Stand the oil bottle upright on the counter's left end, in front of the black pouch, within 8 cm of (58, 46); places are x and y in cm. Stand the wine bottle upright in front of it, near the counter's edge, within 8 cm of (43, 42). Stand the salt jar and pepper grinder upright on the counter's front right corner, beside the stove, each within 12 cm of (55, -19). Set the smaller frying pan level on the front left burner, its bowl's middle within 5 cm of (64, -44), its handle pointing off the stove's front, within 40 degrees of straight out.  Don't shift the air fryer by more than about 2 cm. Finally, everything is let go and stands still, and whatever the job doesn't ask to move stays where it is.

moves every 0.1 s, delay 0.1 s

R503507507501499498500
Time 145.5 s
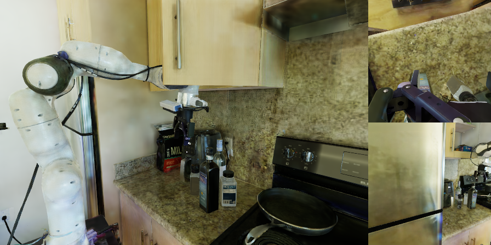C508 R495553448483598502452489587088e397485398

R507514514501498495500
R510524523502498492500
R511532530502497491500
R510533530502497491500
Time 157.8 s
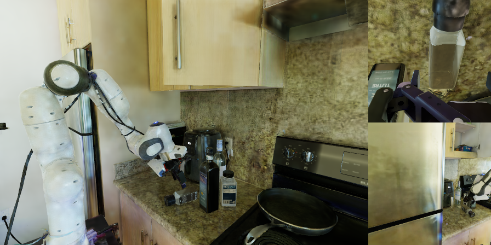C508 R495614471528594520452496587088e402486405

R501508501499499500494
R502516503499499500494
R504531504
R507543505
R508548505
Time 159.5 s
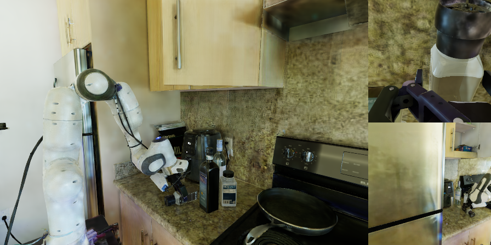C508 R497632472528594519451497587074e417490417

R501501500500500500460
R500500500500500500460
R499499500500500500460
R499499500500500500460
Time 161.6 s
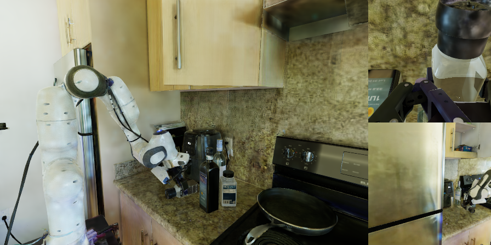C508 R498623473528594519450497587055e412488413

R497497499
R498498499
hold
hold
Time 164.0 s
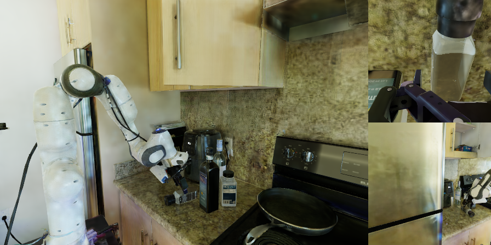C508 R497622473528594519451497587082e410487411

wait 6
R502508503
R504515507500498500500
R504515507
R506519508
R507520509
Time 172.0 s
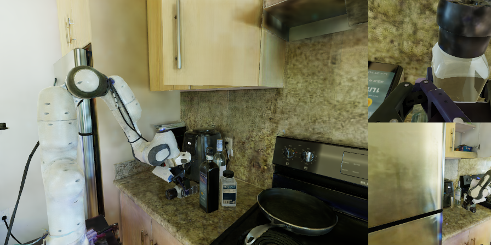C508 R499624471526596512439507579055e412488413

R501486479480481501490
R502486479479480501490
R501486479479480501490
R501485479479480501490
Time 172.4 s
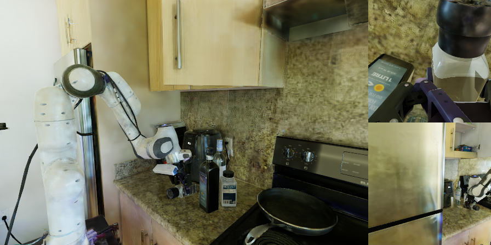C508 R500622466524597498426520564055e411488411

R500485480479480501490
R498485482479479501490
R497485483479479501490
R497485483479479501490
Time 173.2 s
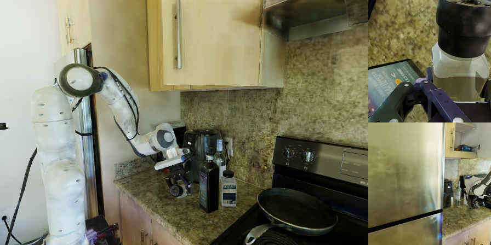C508 R500617453531590469410538520055e408487410

R500485483478480500490
R500485483478480500490
R500486483478480501490
R500487483478481501490
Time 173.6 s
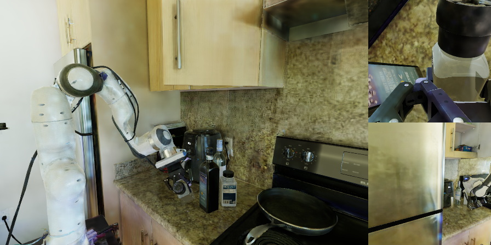C508 R501614448539581457409541495055e408487411

R501488483477481501490
R501489483477481501490
R503490484477481501490
R504492484477482501490
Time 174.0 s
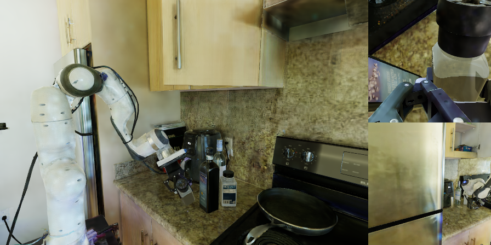C508 R503612442549571449413538470055e407487411

R507493485476482501490
R508494486476482501490
R511496488476483501490
R513497488475483501490
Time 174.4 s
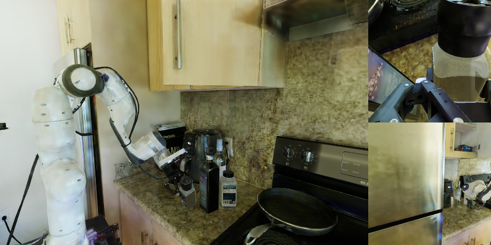C508 R506610437559559445421531448055e408487412

R515498490475483501490
R517499491475483502490
R518500493476485502490
R519500493477486502490
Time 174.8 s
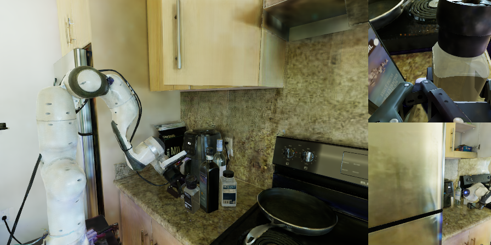C508 R511609434569545444431517429055e411488415

R517502494481489501490
R515504495484492501490
R510509496489495502490
R507513497492498502490
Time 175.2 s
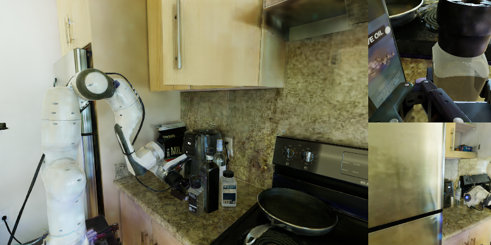C508 R515611433576536446440505420055e415490419

R506514498495499502490
R506511499496500501490
R506509499
R505509499
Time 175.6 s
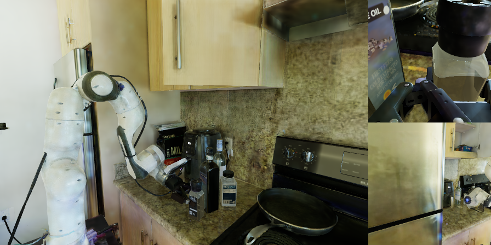C508 R516614432577535446442501418055e418491421

R505509499
R504509499
R504509499
R504506499
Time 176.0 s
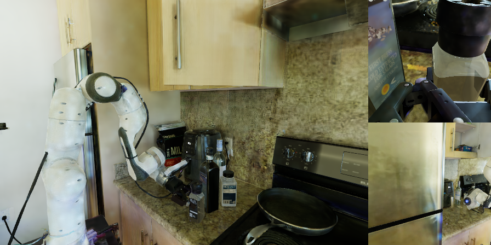C508 R516617432577535446442500418055e419493423

R504504499
R504501499
R504500499
R504499499
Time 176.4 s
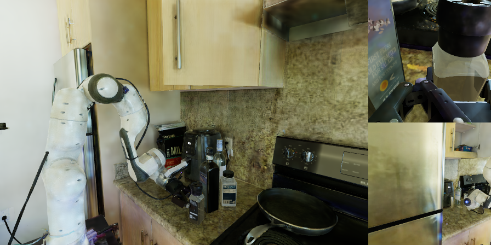C508 R516619432577535446442500418055e421493424

R504499499
R503500499
R502501499
hold
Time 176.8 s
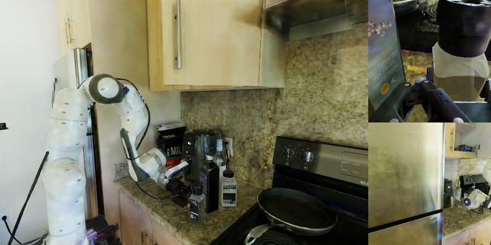C508 R517618432577534445442500419055e421494425

hold
hold
hold
hold
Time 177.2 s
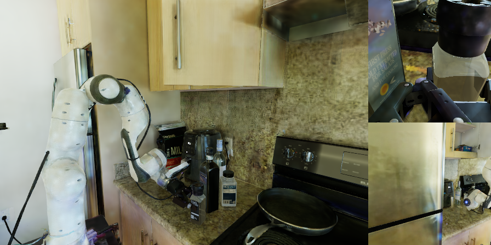C508 R517619432576534445442500419055e422494425

R499499500500500500527
R499499500500500500527
R499499500500500500527
R499499501500500500521
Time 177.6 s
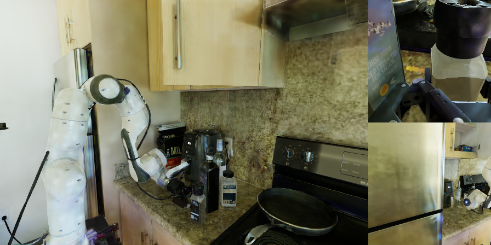C508 R517618432576534445442500419065e422494425

R498500501500500501512
hold
hold
hold
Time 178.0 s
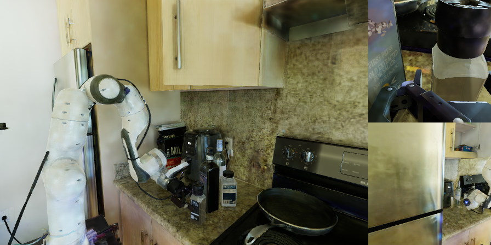C508 R517618432577534445442500419082e422494425

hold
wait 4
R493492504
R486484509
R475470516502502501505
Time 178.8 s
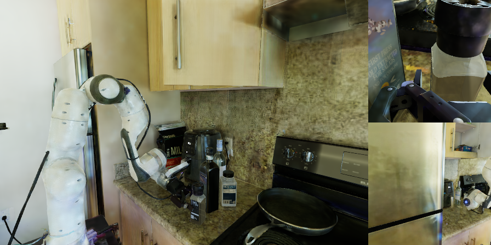C508 R517618433576534445441499419082e421493425

R466459521503504502505
R465460517505510505505
R469465511507514508500
R475474505509517509500
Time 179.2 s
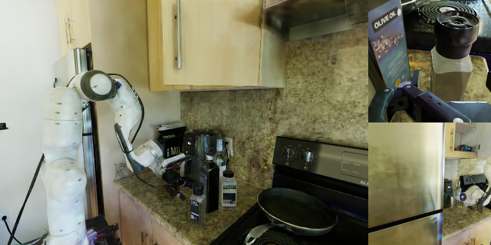C508 R509610439570540441436500424087e414490420

R483480503510519510500
R487484504511520509500
R489486505511520509500
R491487505512521509500
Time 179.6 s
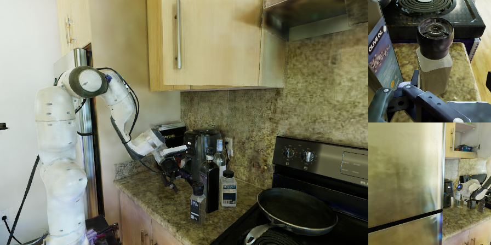C508 R502604440553554435422500437087e408488416

R492487504513521509500
R494487504513521508500
R495487504513521507500
R495487505514521506500
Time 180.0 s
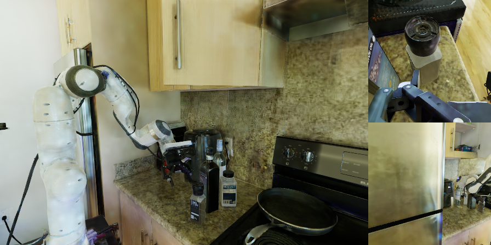C508 R498600443533568435411500455087e407487414

R495487505514522505500
R496487505514522505500
R497487505514522504500
R498487505515522503500
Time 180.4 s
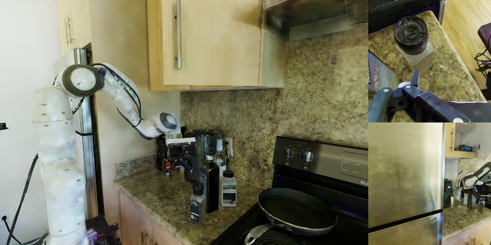C508 R496597445516580442403501475087e407487412

R498486505515522503500
R499486505515522502500
R499486505515523501500
R500486505514523499500
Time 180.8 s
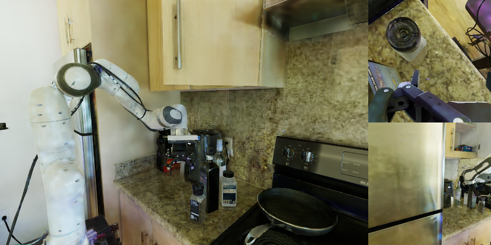C508 R495593448502589455400500495087e406487409

R501486505514524498500
R503486506515524497500
R505487506515524496500
R507487505516524495500
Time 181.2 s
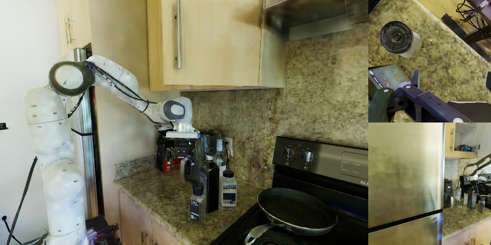C508 R495588451495596471401499515087e404486406

R508487505515524495500
R508487504515524494500
R508488503515524493500
R509488502515524492500
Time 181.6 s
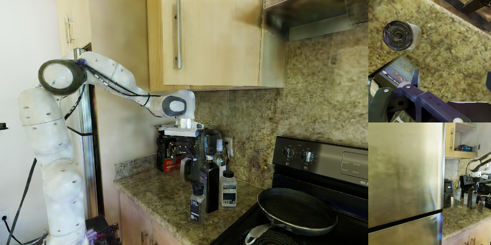C508 R499582453496599489406500535087e400485402

R509488500515524492500
R510487499515524492500
R511486498514524491500
R513485497514524490500
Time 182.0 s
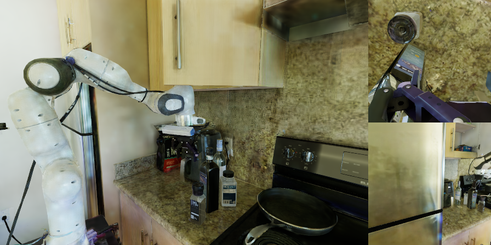C508 R503576455504600505416501554087e395485398

R514484497513524490500
R515483496513523490500
R517482495513523489500
R520481493512523488500
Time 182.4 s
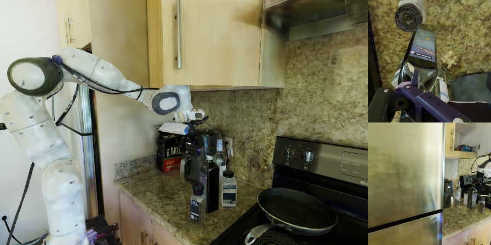C508 R509568455519597517429502570087e389486394

R521480491512523488500
R520482491510521489500
R520484491508519490500
R512493493505514493500
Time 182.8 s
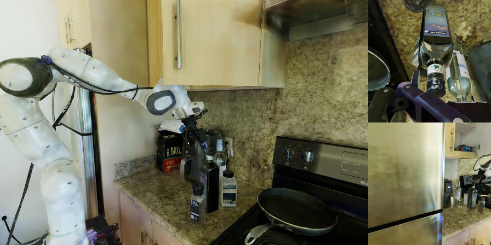C508 R517559453536590523445501583087e385486391

R506501495502509497500
R501507496500506499500
R499509497499504501500
R499509497498503501500
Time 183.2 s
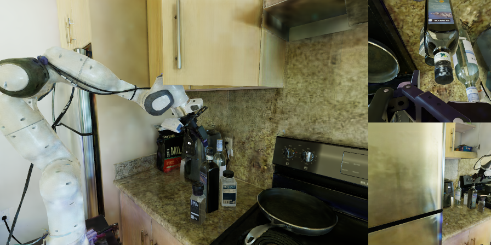C508 R520556453542587524451499587087e383486391

R499509497498503501500
R499508497
R500506498
R501503499
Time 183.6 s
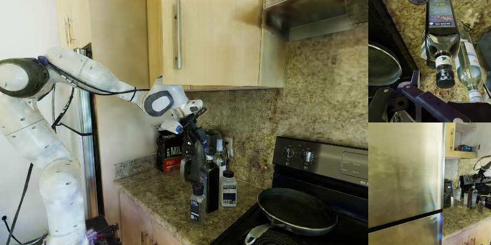C508 R519558452542588522453500588087e383486391

hold
hold
hold
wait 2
R507507503500500500481
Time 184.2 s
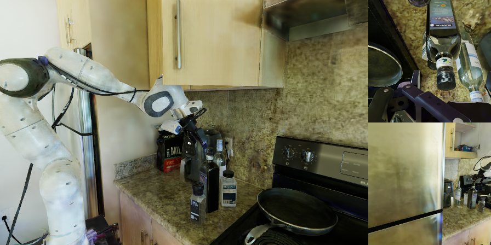C508 R519558452542588522454500589087e383486391

R512513506500500500481
R521524511500500500483
R527532514500500501493
R523528513
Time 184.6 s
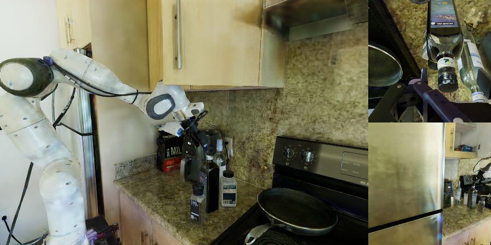C508 R522562453543588522454501589068e386486393

R524526514
R525522516
R519514514
R517512513
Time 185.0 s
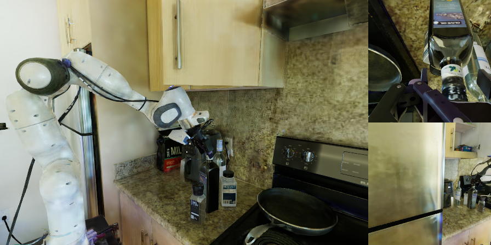C508 R528571455543588520454502589068e394485398

R516511512
R512506510
R509503508
R506500506
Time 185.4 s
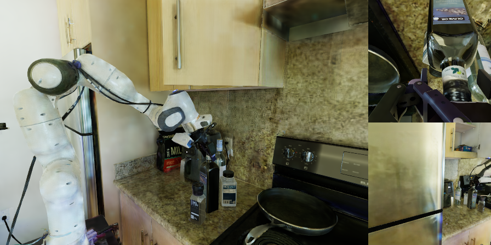C508 R531574457543588520454502589068e399485400

R504498506
R503498505
R503498504
R502500502501498500460
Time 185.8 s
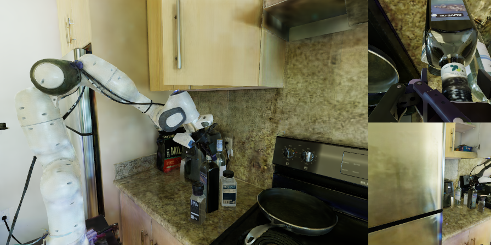C508 R532574458542588521455500589068e400485401

R501501501500498500460
R500501500500499500460
R499500500500500500460
R499500500500500500460
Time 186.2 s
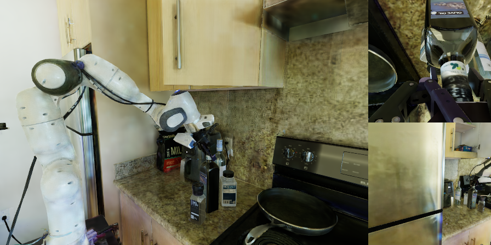C508 R532574459542588522453500588041e401485401

R499500500500500500464
R499500500500500500467
R499500500500500500467
R499500500500500500467
